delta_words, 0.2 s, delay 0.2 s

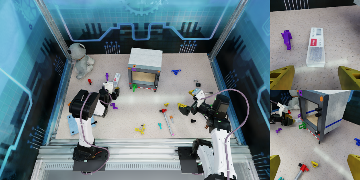R 260 760 396, -66 31 68, 72 -1 70, 93. L -172 947 585, 19 36 92, 98 0 -20, 61. Camera 984, -1 86 51, 100 1 0

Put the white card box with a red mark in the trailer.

R right 0 L right 3 down 17 away 20 cw 2 open 1
